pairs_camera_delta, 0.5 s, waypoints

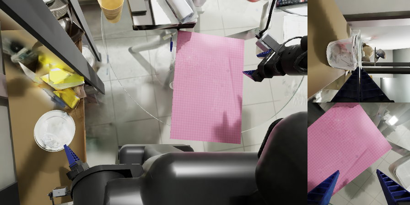R 353 -140 797, -37 -15 92, 67 -73 16, 84. L -309 158 778, -57 -82 8, 9 -16 -98, 4. Camera 880, 13 -9 -99

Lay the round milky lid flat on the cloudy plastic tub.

R: position x=+0 y=+0 z=+0 grip=+1 | L: position x=+0 y=+0 z=+2 rotation rx=-0.3 ry=+0.6 rz=-0.1 grip=+40
